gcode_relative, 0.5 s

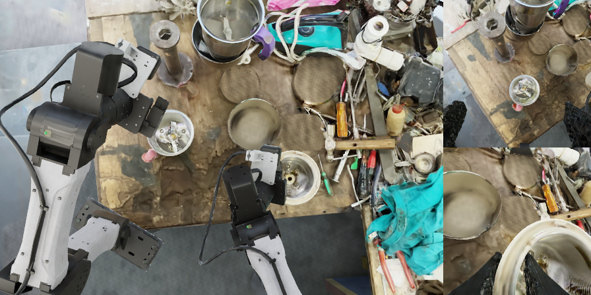R 319 -9 157, 73 -3 -68, 27 -91 33, 24. L 277 277 405, 48 0 -88, 2 -100 1, 94. Camera 175 55 1188, 12 6 -99, 50 -86 1

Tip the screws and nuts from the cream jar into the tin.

T1 G91 G1 X-0.2 Y0.3 Z0.1 A0.0 B0.0 C0.0 S0.0
